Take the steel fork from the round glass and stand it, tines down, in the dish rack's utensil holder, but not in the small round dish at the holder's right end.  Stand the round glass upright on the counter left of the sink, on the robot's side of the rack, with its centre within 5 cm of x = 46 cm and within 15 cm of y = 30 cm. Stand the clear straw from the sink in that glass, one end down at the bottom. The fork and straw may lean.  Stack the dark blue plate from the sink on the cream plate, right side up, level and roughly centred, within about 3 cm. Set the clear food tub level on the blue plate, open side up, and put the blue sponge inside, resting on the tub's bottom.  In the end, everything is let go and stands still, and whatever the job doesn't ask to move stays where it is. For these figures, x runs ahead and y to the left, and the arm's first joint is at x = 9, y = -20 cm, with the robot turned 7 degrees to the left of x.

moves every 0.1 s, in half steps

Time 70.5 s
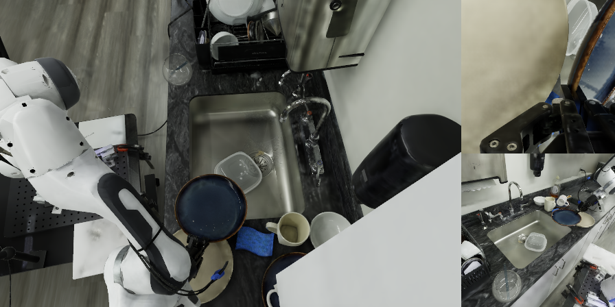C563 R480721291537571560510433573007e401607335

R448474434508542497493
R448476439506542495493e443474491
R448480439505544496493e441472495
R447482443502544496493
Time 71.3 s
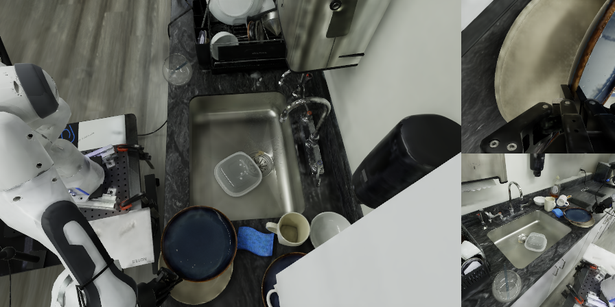C563 R463722268554573542536435566007e392604331

R445490447501544494493
R443494445501544494493
R456494458501538494493
R473514478501528494493
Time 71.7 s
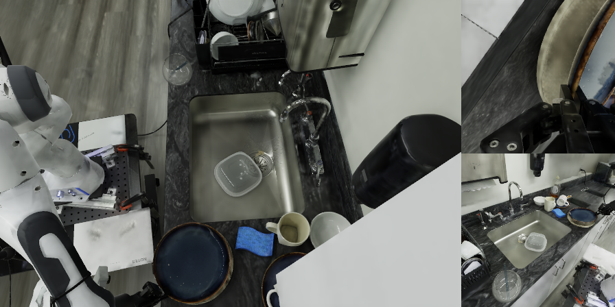C563 R455724258560573531547436561007e390604330

R488534497504518495493
R498540507504512495493
R500544507502508496493
R501534502499506496493
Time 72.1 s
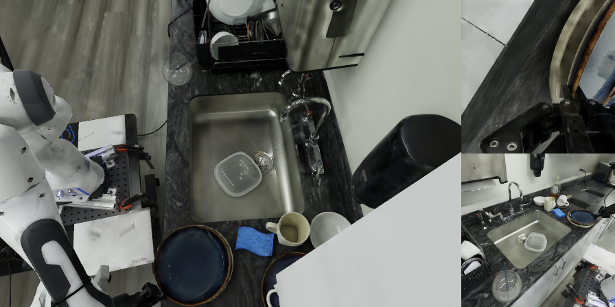C563 R454729258562573529549435557007e392605329

R502520499499506496493
R502504499499506496514
R503496498499506496510
R504490499498504494509
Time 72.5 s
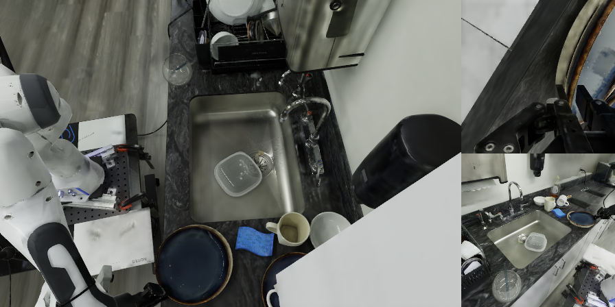C563 R454731258563572529550434557018e393606328

R502492503
R490486497
R479480489
R470486480
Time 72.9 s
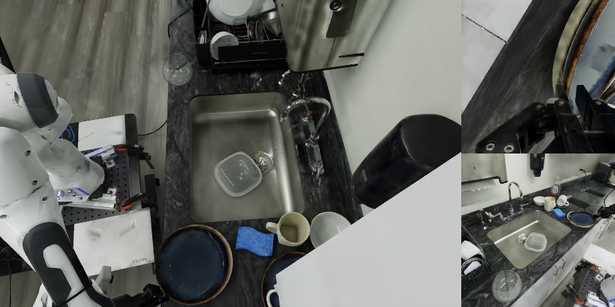C563 R455729257564571528549434557017e392605328

R465492477
R469500486
R474510495
R481516502
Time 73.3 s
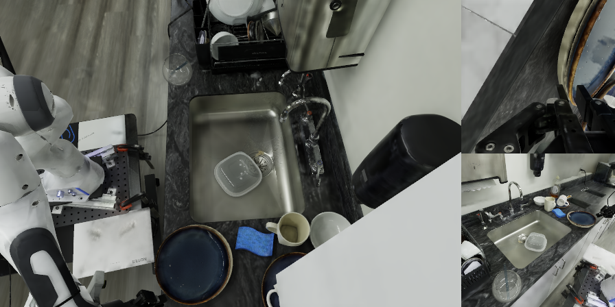C563 R452728253566570526549433556017e391605327

R489524508501496504500
R492528513501496504500
R495532516501498504500
R496532515
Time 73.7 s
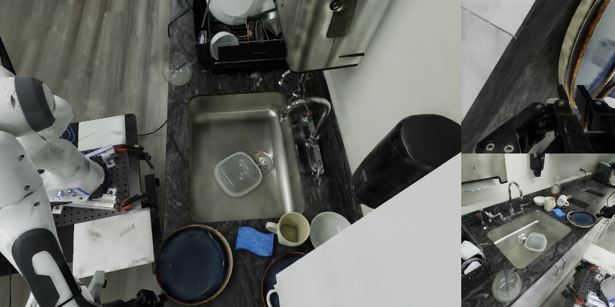C563 R452729254566570527549433556017e392606327

R498532517
R499532516
R500532517
R498530514
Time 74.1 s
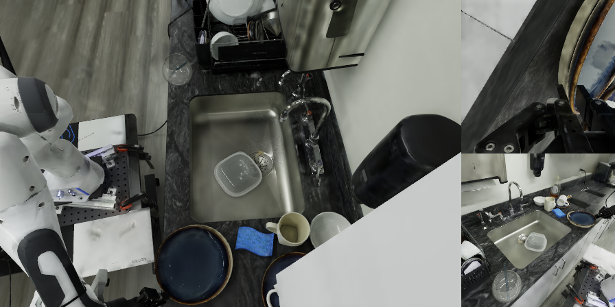C563 R453730256565570528548433556017e393606327

R496528511
R493524508
R492522506
R492520506
R492520506
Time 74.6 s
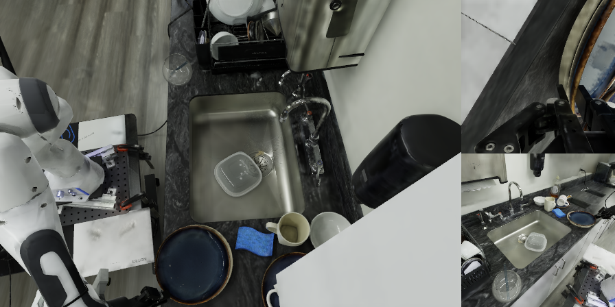C563 R453731256565570528548433556017e393606326

R492520506
R494516505
R493514500
R492510499
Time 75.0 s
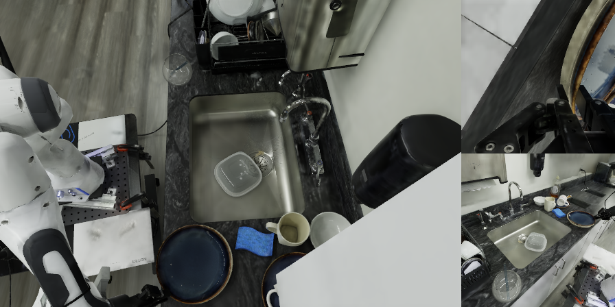C563 R453732257565570528548433556017e394607327

R493508498
R492506496
R493506498
R493506498
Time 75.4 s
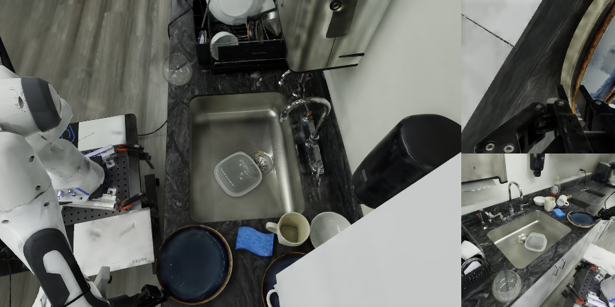C563 R453733257565571527549433556017e394607327

R496506498
R496506498
R497506500
R497506500
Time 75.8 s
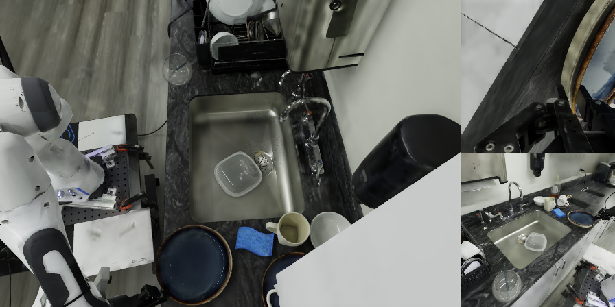C563 R453733257565571527549434556017e394607327

R497504500
R498504501
hold
hold
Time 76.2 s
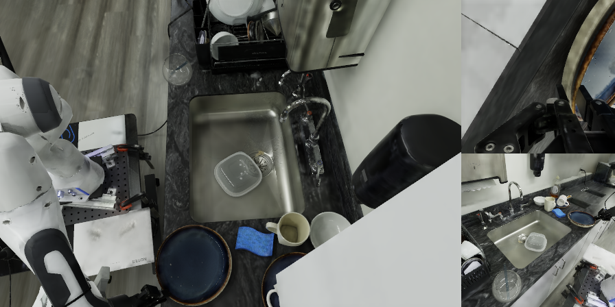C563 R452733257565571527550434556017e394607327

hold
hold
hold
R503494500
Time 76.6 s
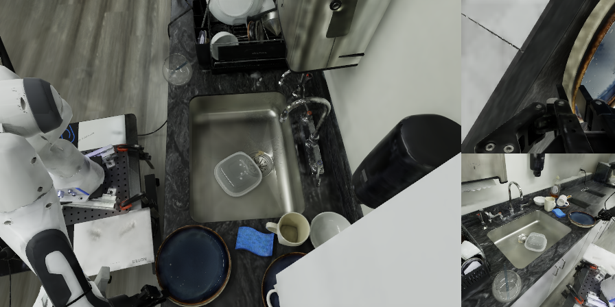C563 R452734257564572527550434556017e394607327

R503494500
R503494500
R498466494
R493440488
R496398491500498500500
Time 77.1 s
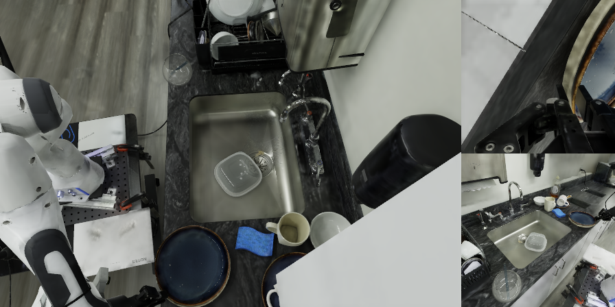C563 R451733256563573527550435557017e393606327

R504358499500498500500
R533362530500494500500
R555382559498492501500
R562414576498490504500
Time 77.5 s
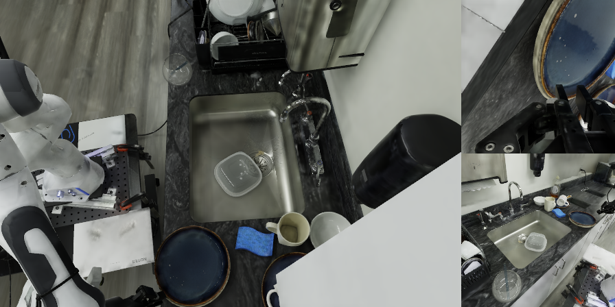C563 R454719256560575527550438561017e385601332

R563444590498490507500
R562458596499490508500
R561464597497488510500
R546466578499492506500
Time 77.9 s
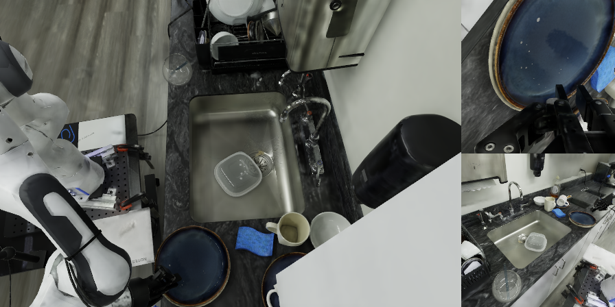C563 R464716267554579528549443566017e382599337

R545464576499492506500
R545462576498492507500
R551460584498490507500
R543462573499492506500
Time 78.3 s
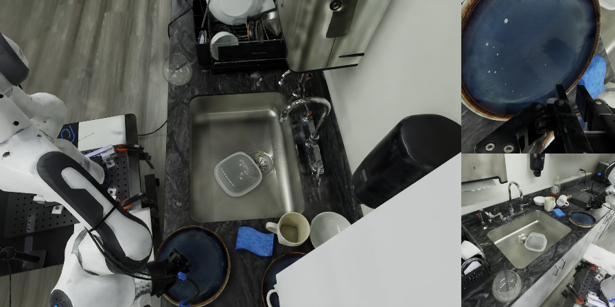C563 R471714276548583529547447571017e380598340

R542466579496492505500
R540470580496492508500
R545470589494490509500
R534470575496492505500
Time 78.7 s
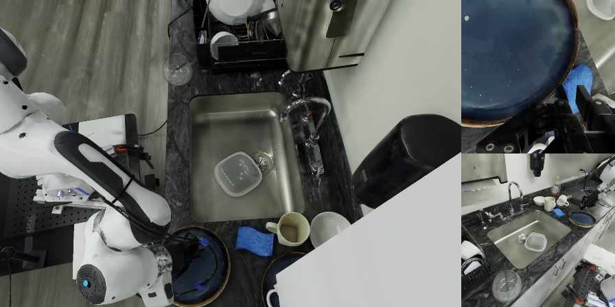C563 R478713286542586529545453576017e380597342

R531474577495492506500
R526478581493492508500
R529480591492492509500
R530484603489490508500
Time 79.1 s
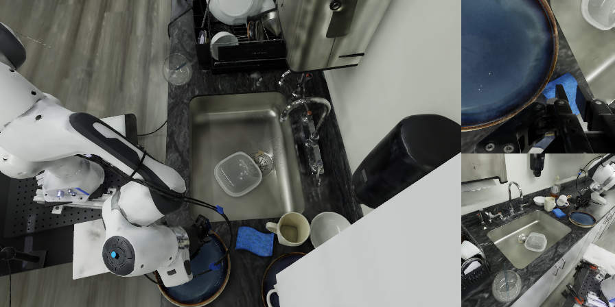C563 R484713296537589526542459581017e380597345

R527488608488490507500
R521492607486490508500
R509490578492494506500
R502492576491494504500
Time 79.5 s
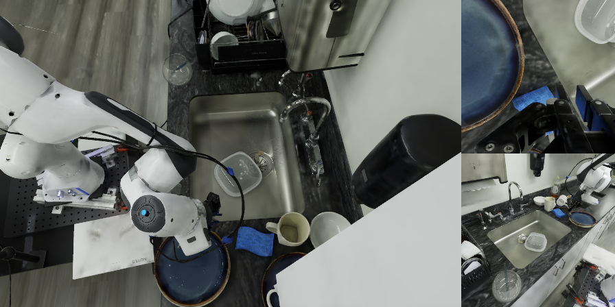C563 R489715310531593522538467586017e380596347

R499496578489494506500
R499500591485492506500
R498496580488496504500
R498498584488494504500
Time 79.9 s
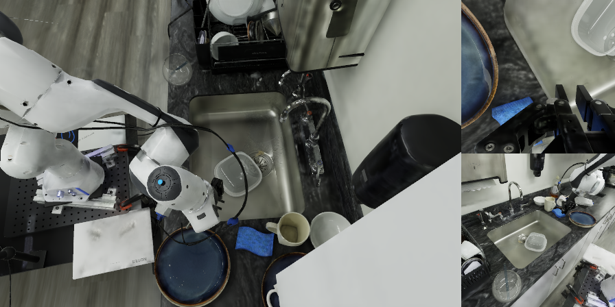C563 R491718320526595516535475591017e380596350

R497500582486494505500
R498502590485492506500
R497498575488496504500
R498500580488496504500
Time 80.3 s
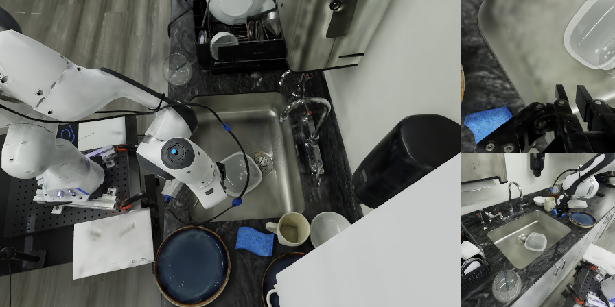C563 R492721332522597510530484594017e381596352

R498504580486496505500
R501508587483494508500
R502506572486496505500
R504510572486496505500
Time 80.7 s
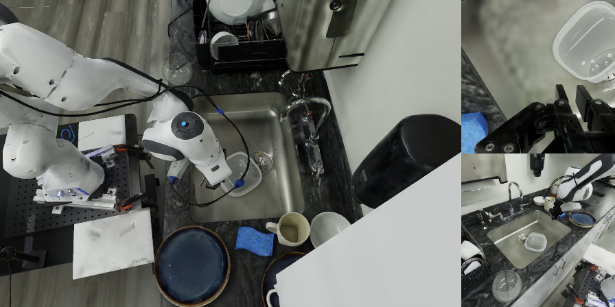C563 R492723344518598504525492596017e382596354

R506514571485496506500
R508518580482494506500
R510512566486496505500
R515512569484496505500
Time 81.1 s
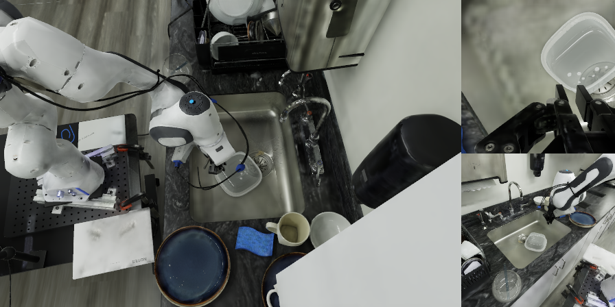C563 R492727356515599497520500598017e385597357

R519512568482496506500
R521514577480494507500
R516508564483498508500
R516510564482498509500
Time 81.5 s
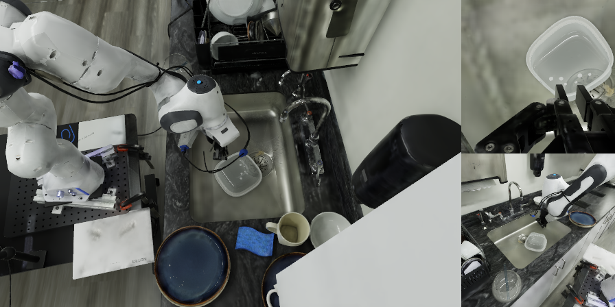C563 R494730367514599490514508599017e389599361

R516510564480498510500
R517512572478496511500
R516506558482498509500
R518514560479498509500
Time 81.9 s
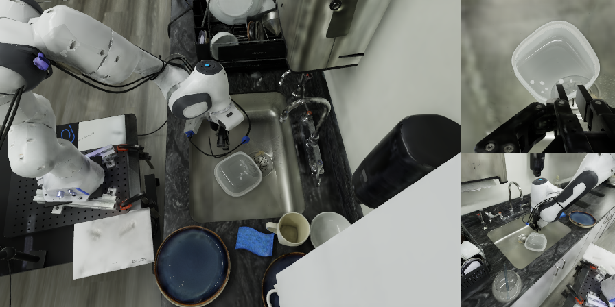C563 R494734379510598483508516598017e395601365

R516522558477496510500
R517528562474496509500
R517542562473496511500
R515554556472496509500
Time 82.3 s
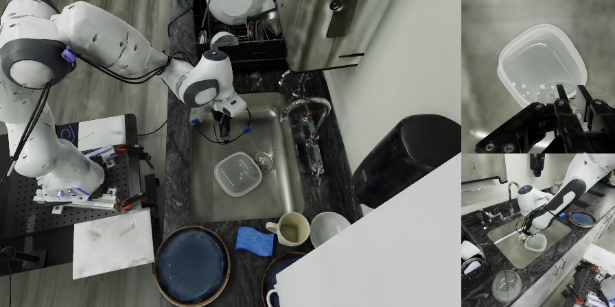C563 R495740389507596475501525597017e401606371

R516558548472496509500
R516542528476500505500
R517536520480500503500
R517526510481502502500
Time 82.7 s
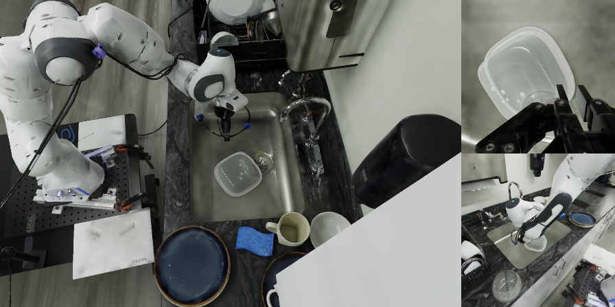C563 R495750396505594467495533594017e409613378

R515520506481502502500
R514514505483502500500
R514508505484504499500
R512502503484504499500
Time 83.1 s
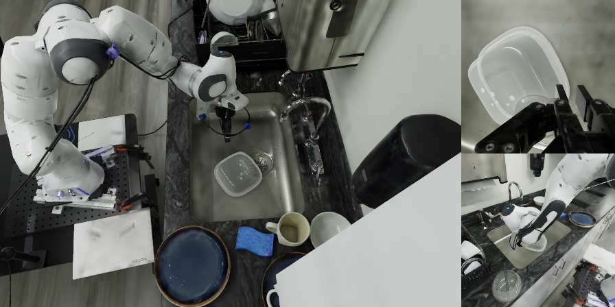C563 R495756398503593463493538592017e412617382

R513498500487504500500
R512496499487504500500e512514509
R513496498486504498500
R512496499486504498500
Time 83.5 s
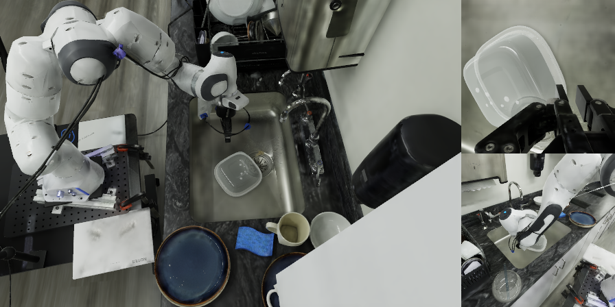C563 R495759399503591460491540591017e414619384

R510492497489506498500
R510486497490506497500
R511480494492506496500
R510476493492506496500
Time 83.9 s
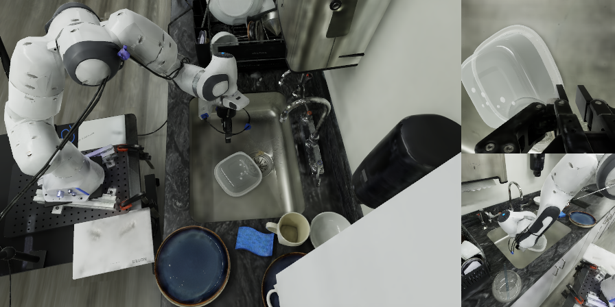C563 R495761399503591459490541590017e415621385

R508474494492508496500
R508476494492508496500
R506478495495506496500
R503484498
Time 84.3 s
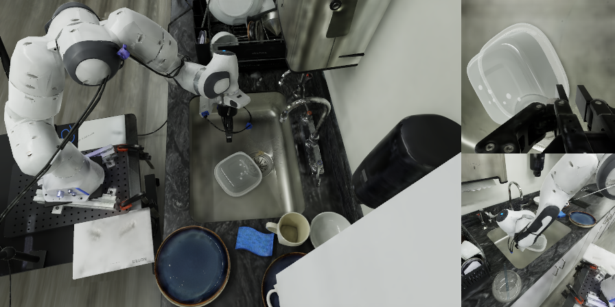C563 R497759399503590456493544590017e415621385

R500490497
R498494497
R496496498
R496496498
R496496498
R496496498
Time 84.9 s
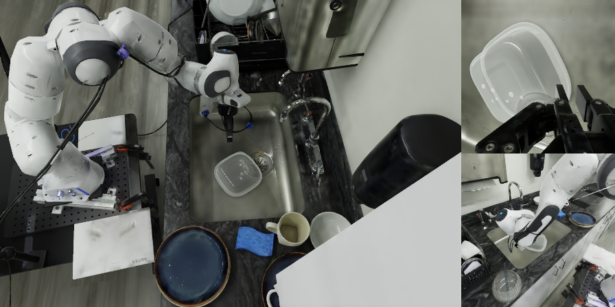C563 R497758399503590456494544589017e415621385

R494498499
R494498499
R493500498
R493500498
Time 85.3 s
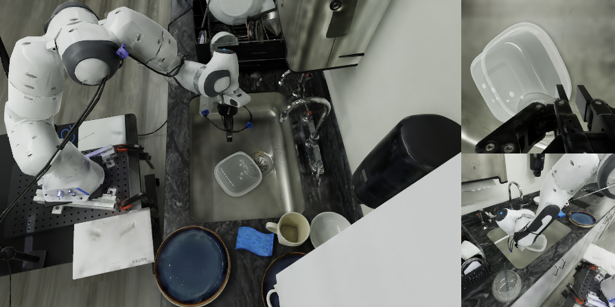C563 R497757399503590456494544589017e415620385

R496500498
hold
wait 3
R503532498497500500500
R506562491493500500500
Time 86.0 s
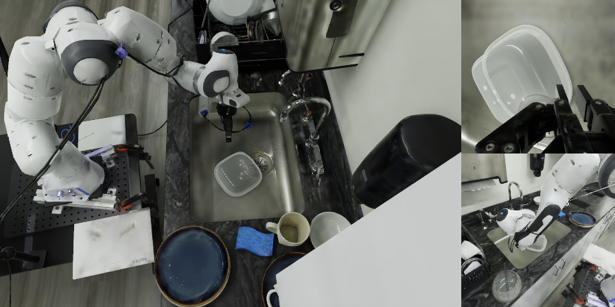C563 R496758398503589455494545589017e415621385

R507576490493500500500
R511592482489500498500
R521596474485500496500
R538580464482500496500
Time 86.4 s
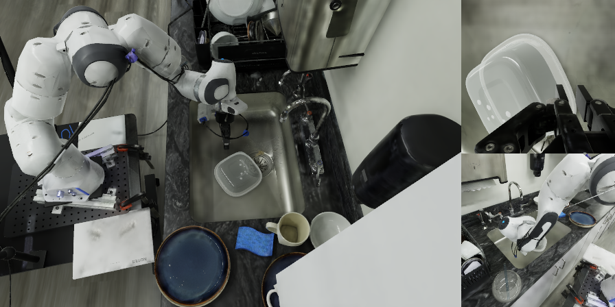C563 R494767394502587450493550586017e418625387

R551562459481500494500
R566542455480500493500
R574526449477500493500
R575518446474500495500
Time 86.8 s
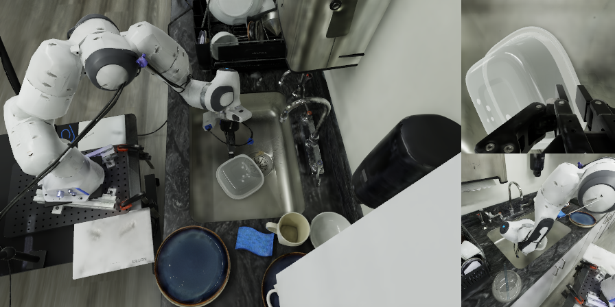C563 R499772386503582443493557582017e422632389

R573516444474502495500
R572516443472500496500
R569518442472500496500
R567520439472500496500
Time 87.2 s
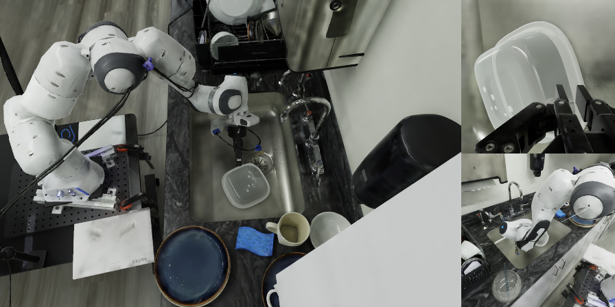C563 R507772376504575434495566575017e425638391

R564520439473498498500
R560518440476498498500
R555518441479498499500
R544516459484498499500
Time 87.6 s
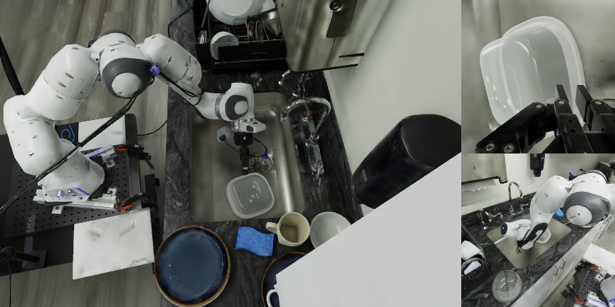C563 R513773367505568427496573568017e428643391

R538514464488498501500
R533514467491498502500
R531512469494498502500
R529512468494498502500
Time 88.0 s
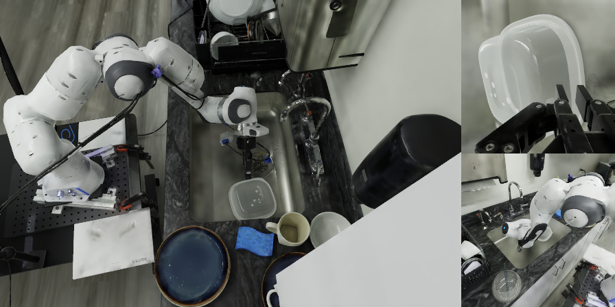C563 R516773362505566425497575566017e429646391

R525514471494498502500
R522516473494498502500
R521516479
R520516480
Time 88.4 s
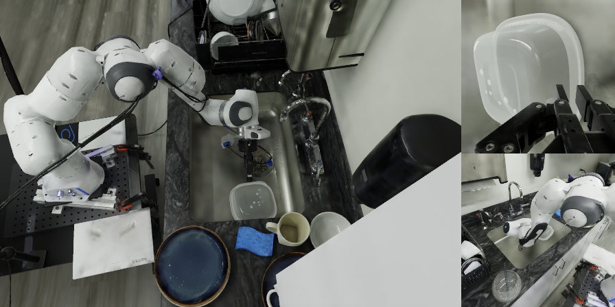C563 R517772359505565424497576565017e430646390

R520516477
R518516474
R519518478
R517518482
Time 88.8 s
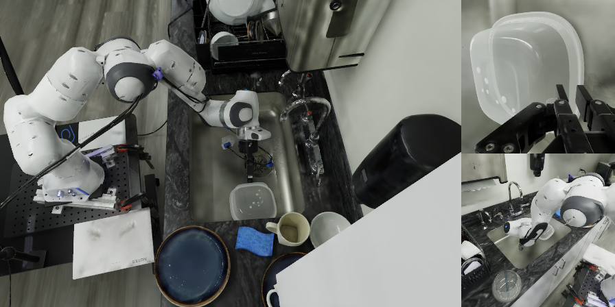C563 R517772358505564424497577564017e430646390

R517518482
R517518482
R517518482
R517518482
R514518482
R510514483
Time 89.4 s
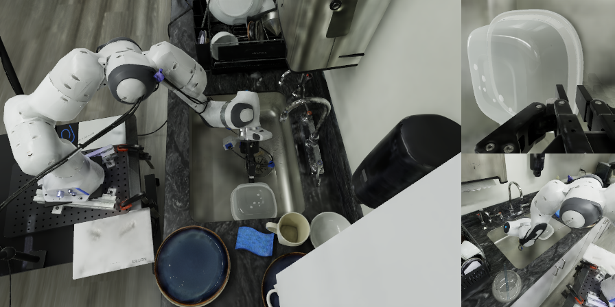C563 R519773358505564424496577564017e430648390

R505510484
R502506483
R502504483
R501502482
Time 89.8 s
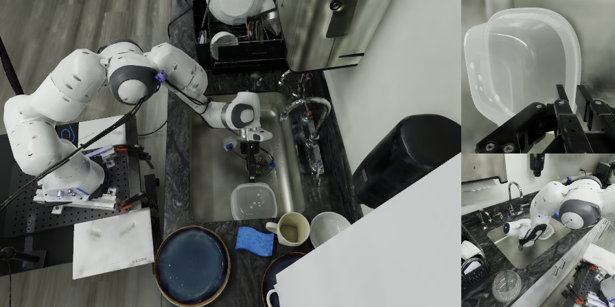C563 R519774358506564423495577564017e431649390

R501502482
R500500483
R500500483
R500500483
R500500483
R500500483
R500500483
R500492487
R500484493
R498476494
R499466496
R498458497498500501511
R496448495497500500511
R494438489493502500515
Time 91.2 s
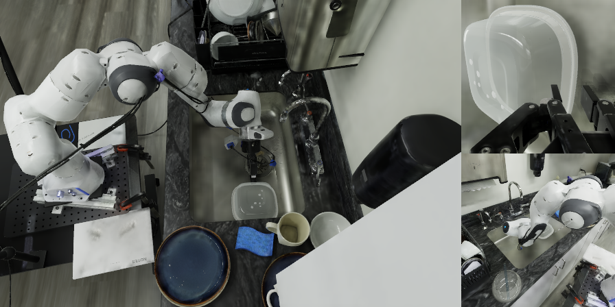C563 R521773359507564424495576564029e430648390

R490432480490502500507
R487424472486502501505
R483422465481502502500
R481420459478502501500
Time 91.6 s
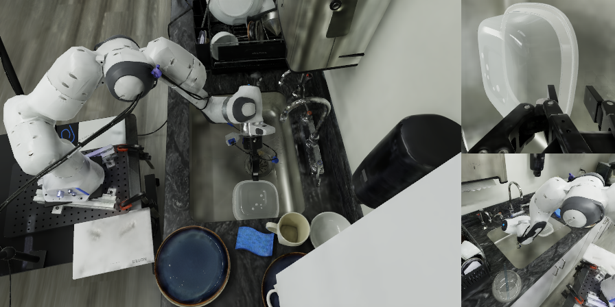C563 R522766359507561421496579561035e429646391

R479422456476504501500
R478424451474504502500
R477428450474504502500
R479434449476504501500
